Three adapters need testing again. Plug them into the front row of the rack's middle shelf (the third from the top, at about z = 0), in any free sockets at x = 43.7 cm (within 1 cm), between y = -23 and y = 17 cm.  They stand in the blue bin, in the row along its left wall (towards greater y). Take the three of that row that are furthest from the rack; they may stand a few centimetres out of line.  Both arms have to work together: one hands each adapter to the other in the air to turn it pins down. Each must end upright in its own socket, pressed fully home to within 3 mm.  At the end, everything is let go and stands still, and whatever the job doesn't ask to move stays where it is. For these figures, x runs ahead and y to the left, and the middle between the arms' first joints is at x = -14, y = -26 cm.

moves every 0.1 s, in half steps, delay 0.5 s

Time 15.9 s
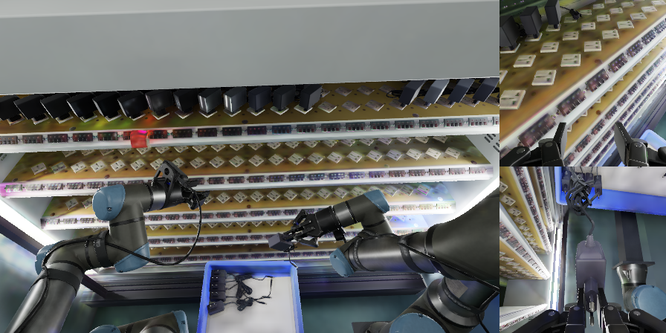C548 R526699348414548485517500401014 L459664374551562560572507431054

L527520502502510496500
L558540503502520493500
L589562498502530490500
L614578486503538489500
L630590465503544486500
L637596444503546486500
L638596422502546484500
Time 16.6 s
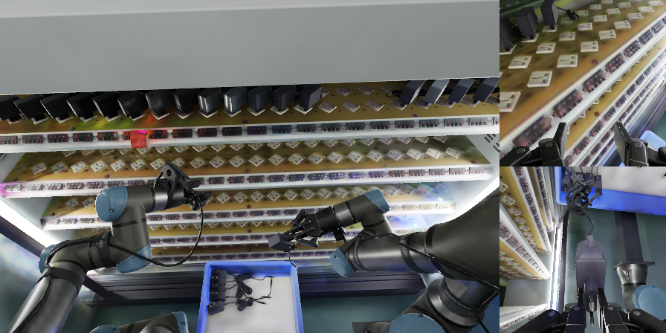C548 R526699348414548485517500401014 L462666375553561558570507429054

L627590404502544484500
L610578395502540484500
L590564398500534486500
L566546415500528489500
L540528443499518493500
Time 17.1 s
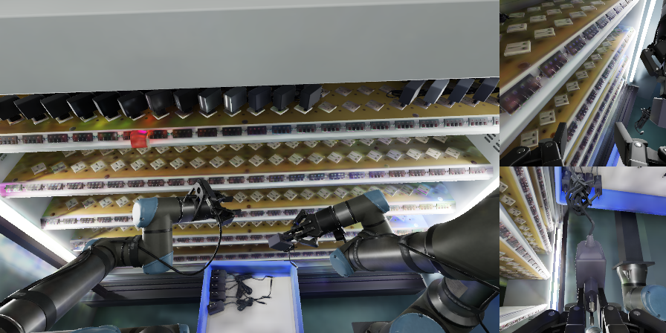C548 R526699348414548485517500401014 L489685368575554540545503411054

L518512475500508497500
L504502493
hold
hold
hold
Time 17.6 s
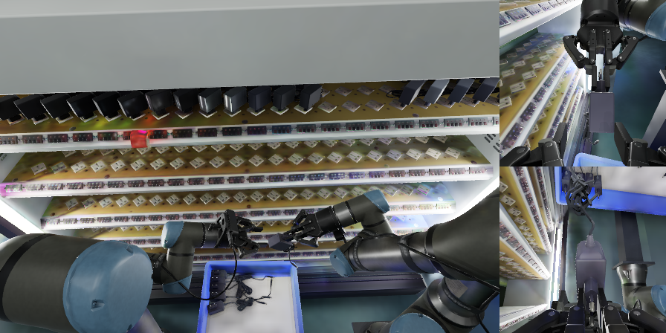C548 R526699348414548485517500401014 L511700347588545517519500402054

hold
L513506505
L545520510
L576536513
L575536509
L541522503
L511506500
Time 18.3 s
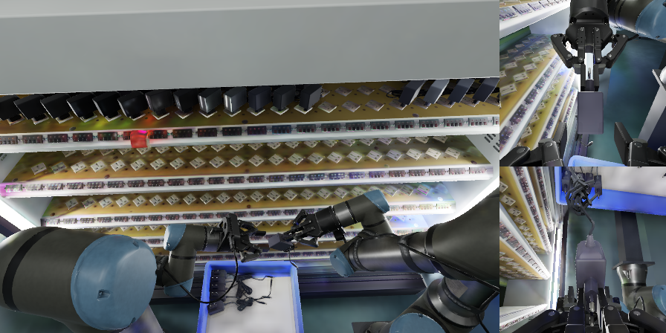C548 R526699348414548485517500401014 L512701345589544515517500401054

hold
hold
hold
L501500501500500500460
L503500500500500500460
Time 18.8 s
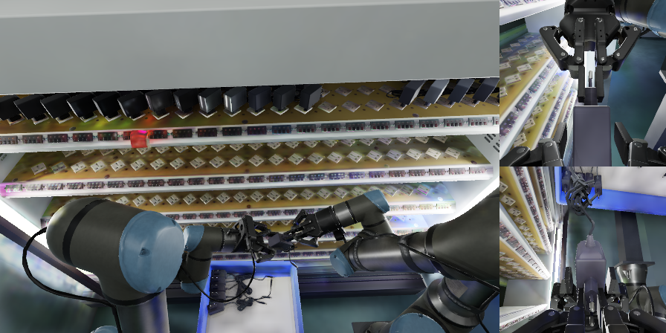C548 R526699348414548485517500401014 L524707347589544515517500401054

L503500500500500500460
L501502499500500500463
L500500500500500500468
L500500500500500500468
R500500500500500500514 L500500500500500500468
R501498499500500500511
